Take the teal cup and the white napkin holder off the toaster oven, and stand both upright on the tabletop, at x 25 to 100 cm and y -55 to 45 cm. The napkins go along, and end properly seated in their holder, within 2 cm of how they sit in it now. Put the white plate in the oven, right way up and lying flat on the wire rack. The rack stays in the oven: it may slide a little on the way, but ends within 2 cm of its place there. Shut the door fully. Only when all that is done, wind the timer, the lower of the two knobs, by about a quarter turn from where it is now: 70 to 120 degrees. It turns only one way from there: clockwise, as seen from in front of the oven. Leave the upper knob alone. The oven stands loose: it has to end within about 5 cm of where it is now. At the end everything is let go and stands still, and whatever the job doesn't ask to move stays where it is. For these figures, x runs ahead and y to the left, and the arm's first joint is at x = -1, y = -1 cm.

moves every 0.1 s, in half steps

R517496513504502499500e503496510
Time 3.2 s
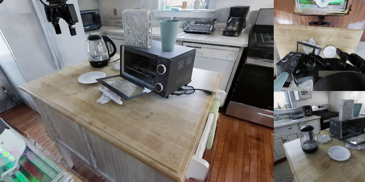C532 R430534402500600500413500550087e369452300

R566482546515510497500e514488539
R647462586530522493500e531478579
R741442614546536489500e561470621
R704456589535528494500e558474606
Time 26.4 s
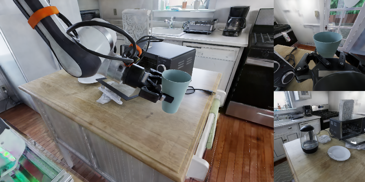C532 R532572347591535476472506404075e412454336

R495572439492494489490
R493562450494496492490
R493566456494494492490
R495568459494494492490
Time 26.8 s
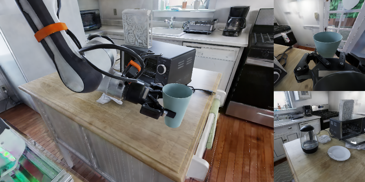C532 R533580340592530476474505404075e419458339

R492566469496494495490
R491564477
R491558487
R494550495
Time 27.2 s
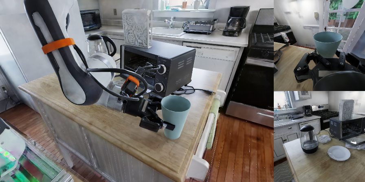C532 R532589336593527477475505403075e426463343

R497536500
R500522503
R500512503497496500514
R498506501497496500513
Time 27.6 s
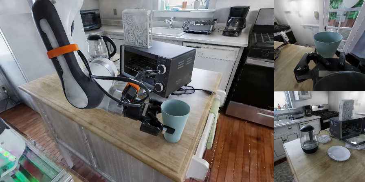C532 R533593336593527477475504403075e428465345

R496504501498498501513
R494504502498498501507
R494504502
R494504502
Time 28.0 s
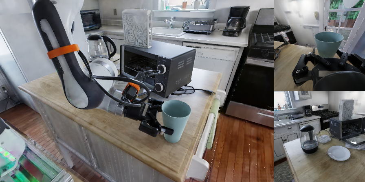C532 R533593336594527477475504403088e428465345

R496504501
R494502499
R494500499
R496498501
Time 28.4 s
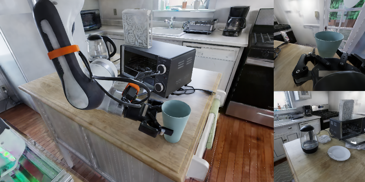C532 R533593336594527477476504403088e429465345

R497498500
R480492503
R462486505
R438478510
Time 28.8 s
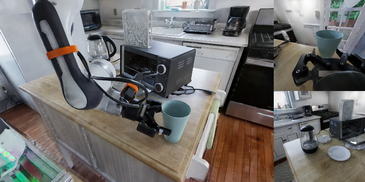C532 R531594337594528478476503403088e428465346

R422468515
R413454516
R412442515
R427414511
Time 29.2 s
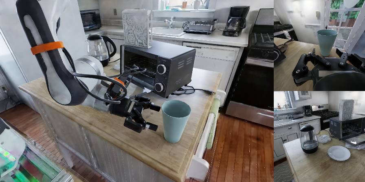C532 R520591341594528479477504403088e421460344

R439390508
R457366516
R467354529
R473348544
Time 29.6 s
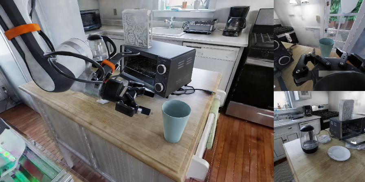C532 R515575344594526478476504403088e407452335

R476348555
R478350558
R479354560
R482356560
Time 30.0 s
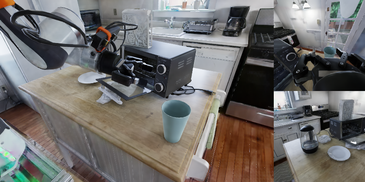C532 R514554353594525477475504403088e391448324

R485358561
R490374557
R493390552
R496428535
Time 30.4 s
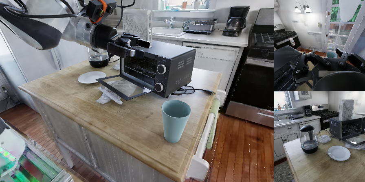C532 R512537361594525477475504403088e381448316

R500458520
R501482512499498506500
R503492508499498506500
R503494508500498507500
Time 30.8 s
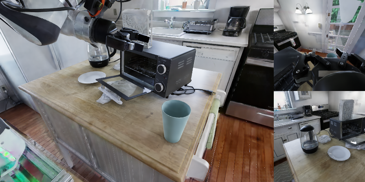C532 R512534362594525477475504403088e379448315

R503494508500498507500
R504492505
R503490500
R503494498
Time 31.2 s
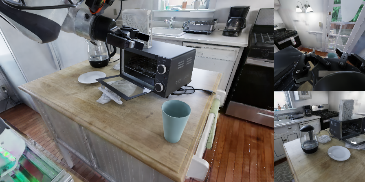C532 R512533363594527478476504403088e378448314

R502498496
R502502496
hold
hold
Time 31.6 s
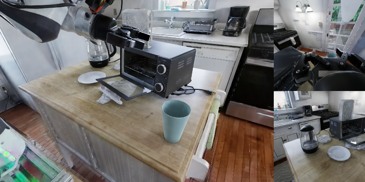C532 R512533363594528478476504403088e378448314

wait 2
R503498500500502497500e504500502
R514486505500504497500e509498509
R527468510502510496500e516498515
R544446520502516493500e529496526
R560428528504520492500e540496538
R569416541505526489500e553496553
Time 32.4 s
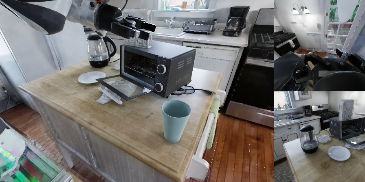C532 R517524363592527472469508405088e380448316

R576410553506530491500e564498564
R576408566508532494500e574500575
R572412579510534500500e580504585
R565420589512536503500e583510593
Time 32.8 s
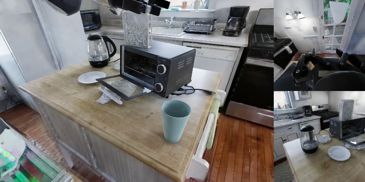C532 R527509370587528461456514412088e387448323

R554430602514536509500e586516601
R539446615517536517500e589522606
R524464628519532523500e587530610
R508482640522528531500e587536612
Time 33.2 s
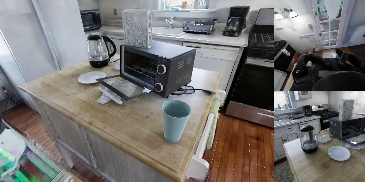C532 R531499385578541452441519421088e396449334

R490498653524524537500e581544614
R473510663523518542500e578550617
R456520671524512547500e572558616
R440528675522506551500e566562615
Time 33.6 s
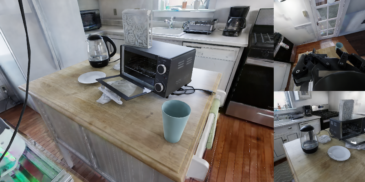C532 R525499408563564456433517428088e404454347

R425534676522500553500e561566611
R413536672522496553500e555570606
R407536664519490553500e549570601
R405534651517488550500e543570593
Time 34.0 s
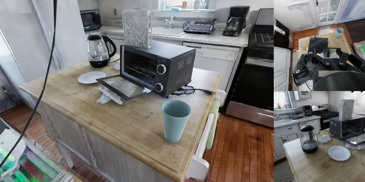C532 R514502429548581467432511427088e409460357

R406530636516484545500e537568584
R411526619512484541500e531564574
R420522598510486535500e527558564
R435520574506488528500e523552555
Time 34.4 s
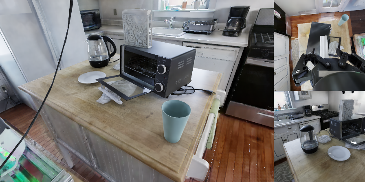C532 R501504448533592480438505422088e413466366

R454520549503492520500e519542543
R470518527498496514500e515532531
R481518511495500511500
R484518505495502506500
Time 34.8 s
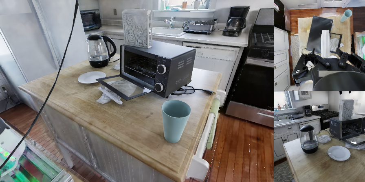C532 R497504454528595484441504419088e414470369

R487518502495502506500
R486518501495502506500
R486518501495502506500
R488516501496502505500
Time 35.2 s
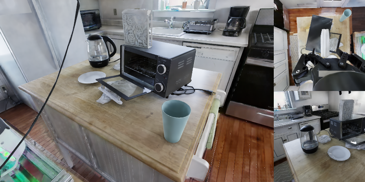C532 R496506454526595483441502419088e415471370

R493512500
R497506500
hold
hold
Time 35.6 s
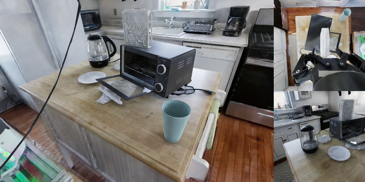C532 R495507454525595482441500419088e415472371

hold
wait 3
R501518494
R505534489
R510556483
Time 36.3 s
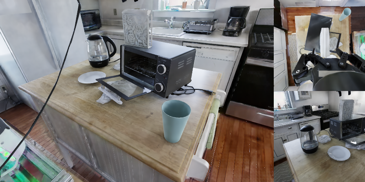C532 R496509454524595482441500420088e415471370

R515570479500498500500
R512574476
R511572475
R508568474
